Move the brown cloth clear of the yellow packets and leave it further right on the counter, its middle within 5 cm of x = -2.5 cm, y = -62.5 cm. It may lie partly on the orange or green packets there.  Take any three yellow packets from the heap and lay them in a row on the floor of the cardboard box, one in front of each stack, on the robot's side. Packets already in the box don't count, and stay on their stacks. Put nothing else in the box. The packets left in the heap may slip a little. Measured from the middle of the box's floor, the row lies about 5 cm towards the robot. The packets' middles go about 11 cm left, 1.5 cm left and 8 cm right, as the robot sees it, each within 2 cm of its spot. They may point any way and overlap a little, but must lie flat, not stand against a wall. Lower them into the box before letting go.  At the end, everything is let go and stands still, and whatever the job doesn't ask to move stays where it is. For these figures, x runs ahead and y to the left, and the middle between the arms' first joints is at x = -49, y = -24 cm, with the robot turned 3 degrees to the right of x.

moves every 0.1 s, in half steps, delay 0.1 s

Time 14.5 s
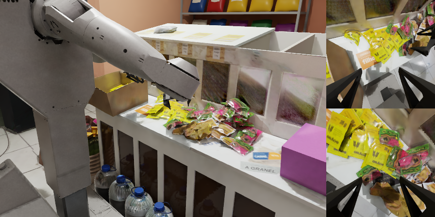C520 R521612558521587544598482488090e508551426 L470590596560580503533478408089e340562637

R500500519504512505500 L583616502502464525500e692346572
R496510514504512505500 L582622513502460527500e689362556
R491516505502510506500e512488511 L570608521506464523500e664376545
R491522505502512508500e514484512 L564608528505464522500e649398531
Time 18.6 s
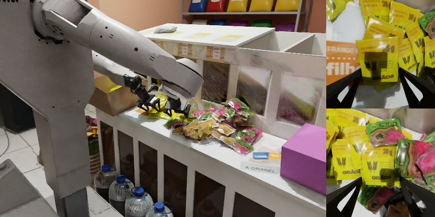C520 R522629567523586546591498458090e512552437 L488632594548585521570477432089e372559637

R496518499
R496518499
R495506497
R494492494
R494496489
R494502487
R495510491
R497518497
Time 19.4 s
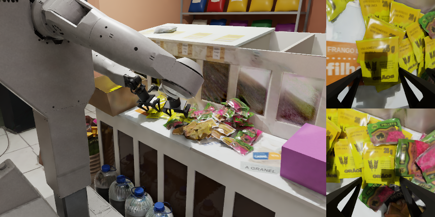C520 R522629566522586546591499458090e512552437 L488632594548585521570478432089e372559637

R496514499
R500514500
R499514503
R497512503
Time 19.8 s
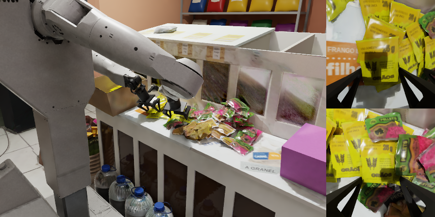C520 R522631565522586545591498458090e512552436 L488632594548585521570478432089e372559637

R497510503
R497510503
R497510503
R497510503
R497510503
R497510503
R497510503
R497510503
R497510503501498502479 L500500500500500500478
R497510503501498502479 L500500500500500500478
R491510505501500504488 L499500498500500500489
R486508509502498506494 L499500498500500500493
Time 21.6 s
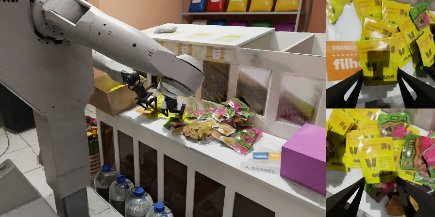C520 R514625559516586549596498473074e512547431 L485621591548586516560481422076e372552641

R520436489503482489500 L509450503508518499490
R511468501503494495500 L501484502e497496503
R496500501 L494504496e493510498
R489510497 L494504496
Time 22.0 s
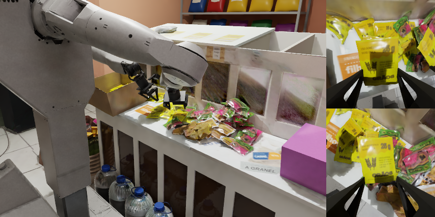C520 R519615558518583552598492480074e513539425 L487614592550585516553484417076e373545644

R496504499 L497502499
hold
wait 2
L477464506501508497490
L457428510503514495490
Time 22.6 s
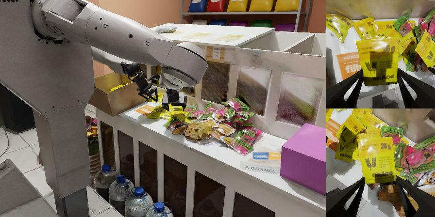C520 R518616557517584552598493480074e513540425 L485614591550585515552484416076e370544645

L444404520506516492490e414468528
L447398532507514489490e407470524
L436414537505514490490
L419436537504516494490
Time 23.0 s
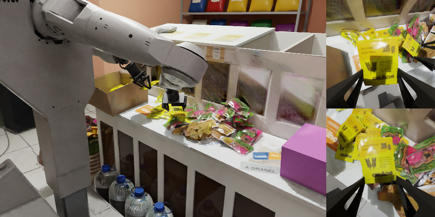C520 R517616557517584552598493480074e513540425 L477596594557582512542484411076e357539649

L429448553503506497490
L438458562502498499490e404474504
L446470555501496502490e417484498
L445488550499496503490
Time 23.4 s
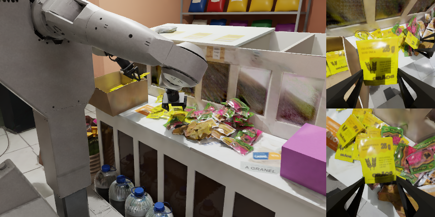C520 R517616557517584552598493480074e513540425 L463586605558580512539485409076e337531651

L441502546497496505490
L444500554499494504490
L443498558499494503490
L445496556499496503490
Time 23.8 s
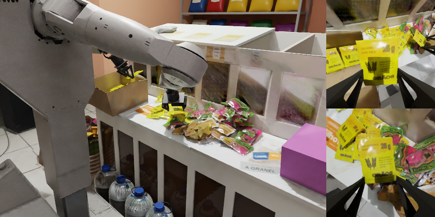C520 R517616557517584552598493480074e513540425 L453586612556582511541485410076e324528650

L447496557501496502490
L448504559501494502490e429490477
L444510554501494502490e431492474
L440522549499494504490
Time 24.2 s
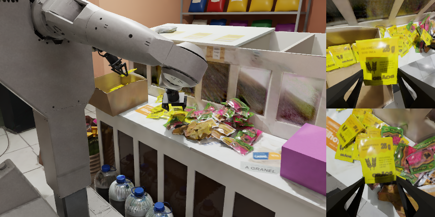C520 R517616557517584552598493480074e513540425 L443585624555582513543485411076e310524646

L439546532494494513490
L451554524490492514490
L459558516490494514490
L468564498490496514490
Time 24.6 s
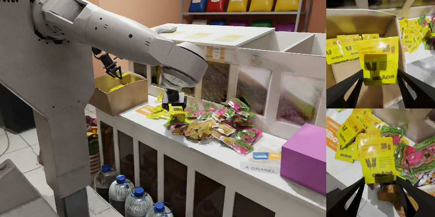C520 R517616557517584552598493480074e513540425 L433593629549587511547485413076e303524643

L477570488490494514490
L484572482488494514490
L490574476487496513490
L493572477489496512490e521542500
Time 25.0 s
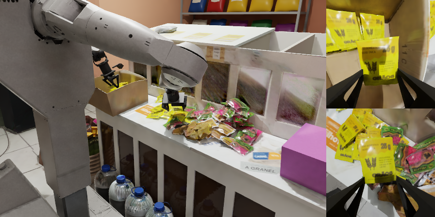C520 R517616557517584552598493480074e513540425 L428608626539592505552483416076e304528643

L489572480490496514490e520544496
L490574476491498511490
L491574473494500506490
L497540484
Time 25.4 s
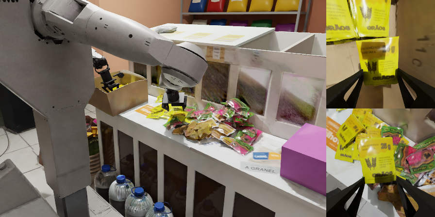C520 R517616557517584552598493480074e513540425 L426620624533594502555483418076e307533643

L504528492
L508528498
L507534496
L503526489
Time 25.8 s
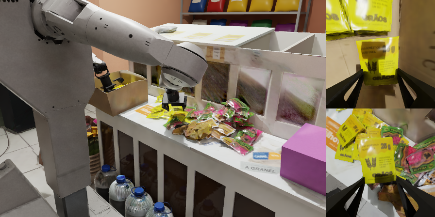C520 R517616557517584552598493480074e513540425 L426627622533595502555483418076e309536642

L503520491
L503516497e502518493
L504516499e502520493
L499522492
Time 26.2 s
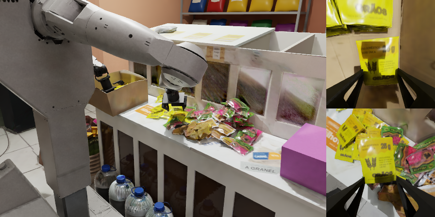C520 R517616557517584552598493480074e513540425 L426629622533594502555482419076e309539642

L497524490
L503518495
L505514496
L504508499500500500515
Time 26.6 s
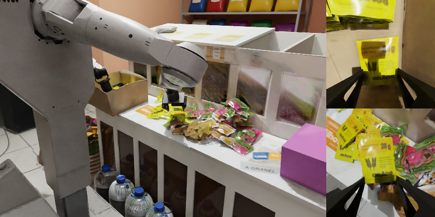C520 R517616557517584552598493480074e513540425 L426633621532595502555482418076e310540641

L504504499500500500515
L504502499500500500511
hold
hold
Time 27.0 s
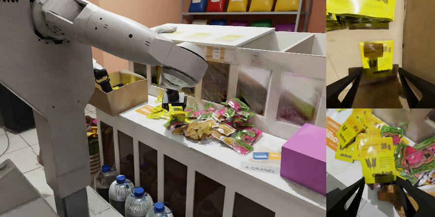C520 R517616557517584552598493480074e513540425 L426633620532595501555482418089e310541641

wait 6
R478486516500494500500 L499476504
R455472529502490499500 L497450511
R443464539502486499500 L496438514
R442462542504484499500 L497426524505500496500
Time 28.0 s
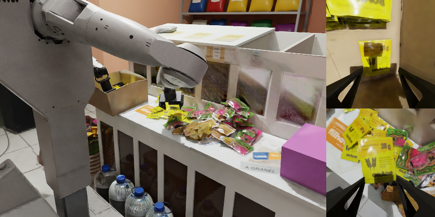C520 R512614560514584552599493485074e513541427 L426629620532595500555482418089e309539641

R448462542503484497500 L493426523508500493500
R447464538501486497500 L489428518508502493500
R443462539502486499500 L485426524510502491500
R442460542504484499500 L485424526511502490500
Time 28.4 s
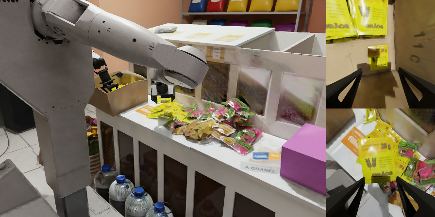C520 R501608567510583555599492495074e515543432 L425615624536593504554483417089e304532641

R446462541504484499500e518496543 L486426528511500490500
R446464541501486497500e520492548 L484432528511500490500
R447458543503486497500 L483434526511502488500
R446454547506484498500 L481438527511502490500
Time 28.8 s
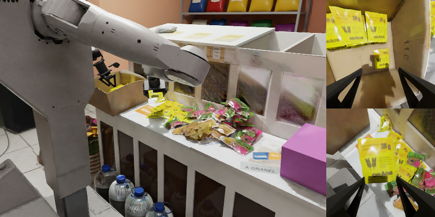C520 R489601575505582557599490505074e518544441 L422601629544589511552485416089e295524638

R443464544504484499500 L477442539511502490500
R444470541501484497500e520492561 L474444549511502488500
R442470542501484497500e522484567 L467446553511502490500
R442464548503484497500 L461454561510502492500
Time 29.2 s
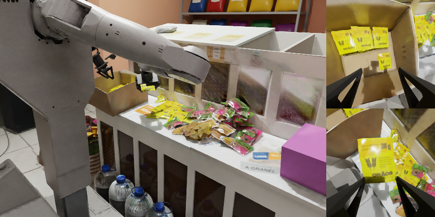C520 R478596582499582557598490516074e520544451 L418590637551584516549487414089e286517634

R445460556505484496500 L461462561508502493500
R442470548504484499500e516484575 L460468564508502493500
R441480544500484500500e517474579 L456478571509502495500
R445478550497484499500 L455482574507502496500
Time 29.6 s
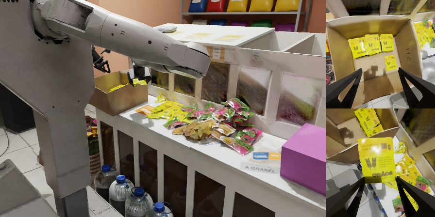C520 R467592590494581559596489525074e522543463 L413585645556581517545487412089e278511629

R453466562501484496500 L456486571505500496500
R445478556497482499500 L456486571507500496500
R441488551496482499500e507464592 L458486572507500496500
R445492550496484499500e505452593 L458486572507500496500
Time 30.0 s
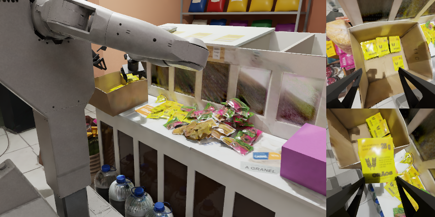C520 R457587600488582557593489535074e524540479 L405583658559578519543489410089e273506624

R447484557497484499500e502450596 L458486572506502494500e484470484
R449472569501484497500 L458484571506502494500e487468485
R446484560499484498500 L453492570504502494500e487472485
R443500552497482499500 L441506572504500499500
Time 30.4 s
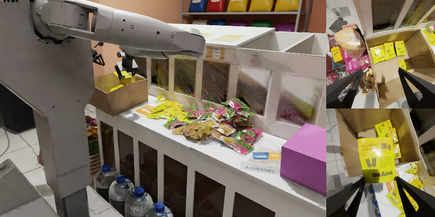C520 R445585611482583553588490546074e523533498 L399578673565573520540490409089e270502621

R444510548495480497500e482466586 L445500570506500498500
R447506551495482497500e480458587 L457490567504502494500
R450500558499482496500 L458488566504502494500
R448504561499482498500 L457488569507502496500
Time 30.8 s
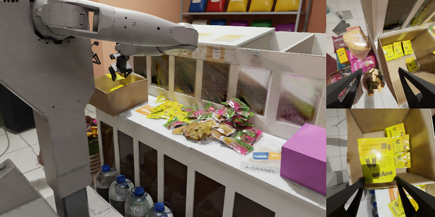C520 R435588618476585547582492557074e519529511 L391578684567571521538491408089e269500619

R449520550495482497500 L458490566507502496500
R457542541493492498500 L475494540
R462550538492504496500 L488498516
R466556532492510496500
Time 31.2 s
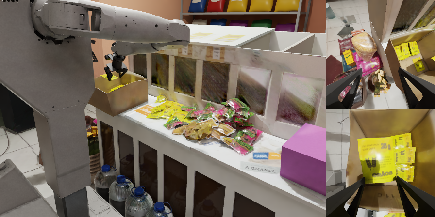C520 R426593630475587544577491563074e512529526 L385576695569569523538493408089e268499619

R470568516491508499500 L501498496
R477576507491508499500 L501498496
R487576504491508499500
R493578504491508499500
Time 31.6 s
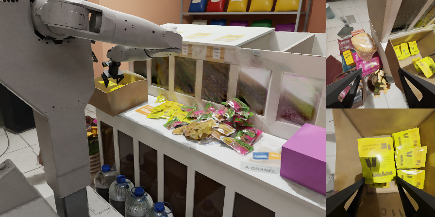C520 R421607632479589540581493559074e505538532 L385576694569569523537493407089e268499619

R493578504491508499500
R494574506491510499500
R487564504496506499500
R488554502
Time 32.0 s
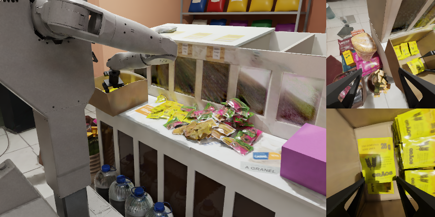C520 R421619633482591537584494555074e501544533 L385576694569569523537493407089e268499619

R496534501
R501526504
R501524504e488526495
R499524504e487530494
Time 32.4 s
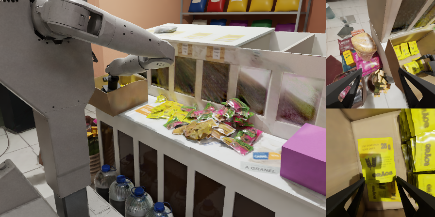C520 R420627634482591538584493554074e498549534 L385576694569569523537493407089e268499619

R495528497
R498528494
R500518500
R501514502
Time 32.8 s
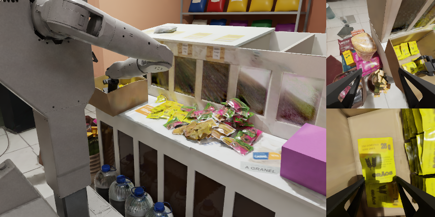C520 R419632633482591536584495554074e496553533 L385576694569569523537493407089e268499619

R501514504e491522492
R501512504e491524492
R499512496498500501517
R499510492496500501517
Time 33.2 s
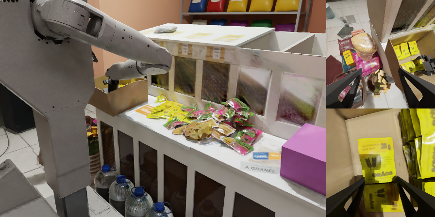C520 R419632635482591538584494554076e495555532 L385576694569569523537493407089e268499619

R506504498497500499512
R506502500
R506502500
hold
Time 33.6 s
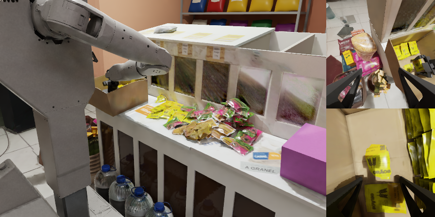C520 R419633634482591537584495555090e495555532 L385576694569569523537493407089e268499619

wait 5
R503466497
R508430493
R510400491505496503500
R523392493509494501500
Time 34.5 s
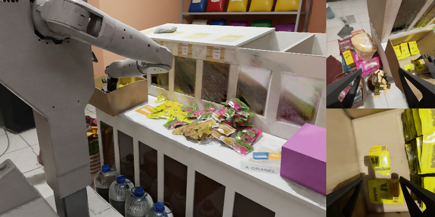C520 R419623633481591537583495556090e498551531 L385576694569569523537493407089e268499619

R529396484509492501500
R526396483509490503500
R529404478509488503500
R534410476509490503500e553422468
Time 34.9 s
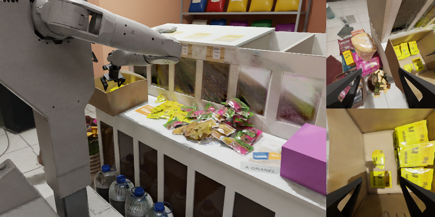C520 R423603629475588540579494562090e507541526 L385576694569569523537493407089e268499619

R551422462511498503500e557436443
R566430449513506502500
R567454442509518501500
R563480442505528503500
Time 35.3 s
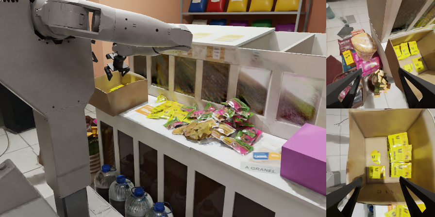C520 R434588622477584549581489558090e517532515 L385576694569569523537493407089e268499619

R552496439503528503500
R542504434501524504500e526500424
R545502439503524503500e526486431
R555494449504524501500
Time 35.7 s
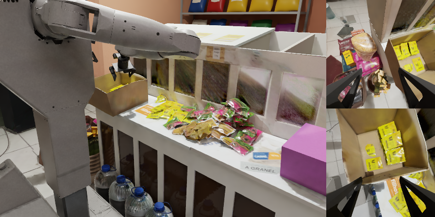C520 R443589609484584552590490542090e522535499 L385576694569569523537493407089e268499619

R561490455509526501500
R554504447505524503500
R548520440503524503500
R548526442503526503500
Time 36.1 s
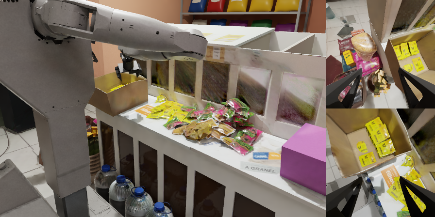C520 R454586603494580559595487527090e525535486 L385576694569569523537493407089e268499619

R548526448503526503500
R547532449504526505500
R545536452506528504500
R546548454503528503500e480548425
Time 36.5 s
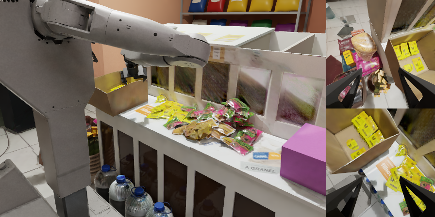C520 R463591594503578562599489509090e525538473 L385576694569569523537493407089e268499619

R545556456503528503500e475556428
R541560457506528504500e471556431
R540570453504530505500
R540572453501528504500
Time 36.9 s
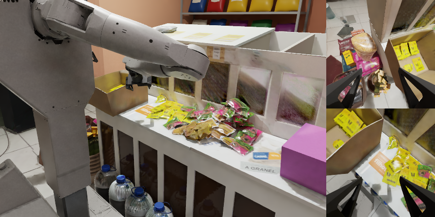C520 R472599587513575564599490491090e521546461 L385576694569569523537493407089e268499619

R539562464503526503500
R536556474505526503500e470542459
R531556477505524503500e467546464
R522560476503522503500e469544470
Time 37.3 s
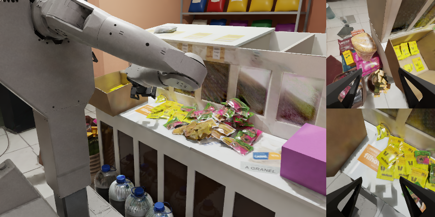C520 R480609582524573564596492473090e517551453 L385576694569569523537493407089e268499619

R512562471499518504500
R505534484501510502500
R507520496503508501500
R508516504504510499500
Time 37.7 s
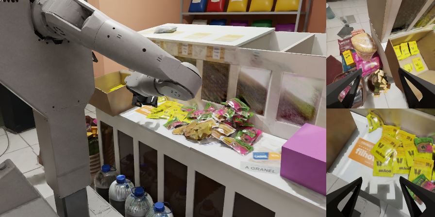C520 R482619578528574561593495464090e513557449 L385576694569569523537493407089e268499619

R507520502502510499500
R496520501501506502500
R496518499501504502500e484524497
R498518501503506501500e484524495
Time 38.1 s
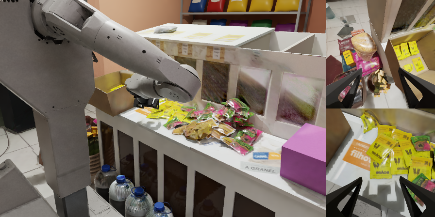C520 R484621579533572561591495458090e512560450 L385576694569569523537493407089e268499619

R497522497501506502500
R494522496
R498508501
hold
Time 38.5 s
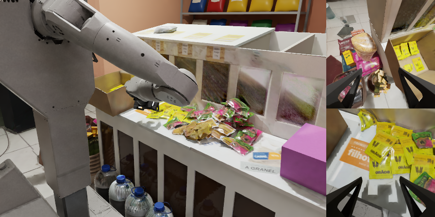C520 R485624579534572560590495456090e510562449 L385576694569569523537493407089e268499619

hold
hold
hold
hold
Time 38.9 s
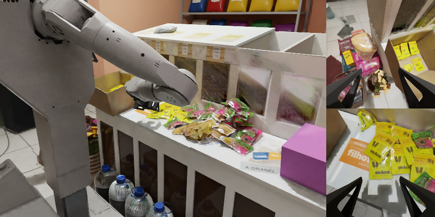C520 R485624579534572560589495456090e510562450 L385576694569569523537493407089e268499619

hold
R503520503492498502500
R506536504487494504500
R509538508485492505500
R506518506492496502500
R506512506e492510502
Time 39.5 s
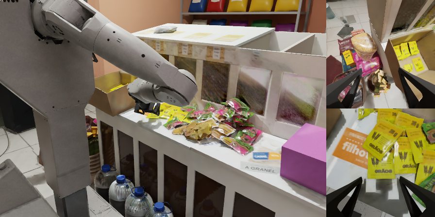C520 R485631579530578556591494459090e510563452 L385576694569569523537493407089e268499619

R503516503e489514499
R500522500
R499518496
R500512500
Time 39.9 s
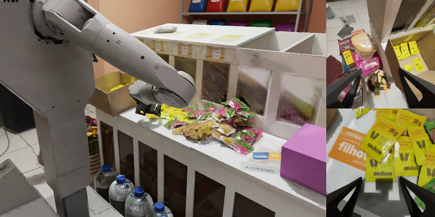C520 R486633580529578555591495459090e509565452 L385576694569569523537493407089e268499619

R503510501
R503514501
R500516500
R500514500e489514497
